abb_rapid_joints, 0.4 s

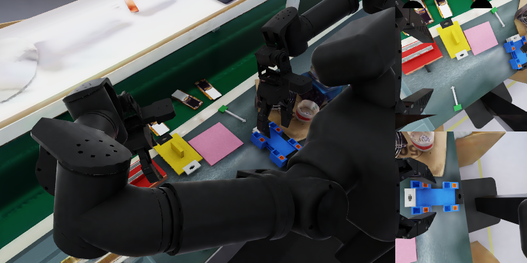R joints -105 -53 123 -122 -10 -18 74, 238 -135 94, -34 4 -94, 15 99 -1, 74. L joints 36 123 23 -112 34 -1 -62, 365 250 148, -12 -23 -97, -87 50 -1, 108. Camera -56 497 862, 47 -44 -77, -69 -73 0
T_ROB_R: MoveAbsJ [-104.9,-53.1,123.3,-122.2,-10.4,-17.8,73.9], vmax, fine, tool0;
T_ROB_R: g_MoveTo 74.2;
T_ROB_L: MoveAbsJ [36.4,123.4,23.0,-112.0,33.6,-0.9,-61.9], vmax, fine, tool0;
T_ROB_L: g_MoveTo 107.8;

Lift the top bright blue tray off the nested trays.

T_ROB_R: MoveAbsJ [-103.4,-53.1,123.4,-120.9,-10.4,-20.5,73.5], vmax, fine, tool0;
T_ROB_R: g_MoveTo 73.4;
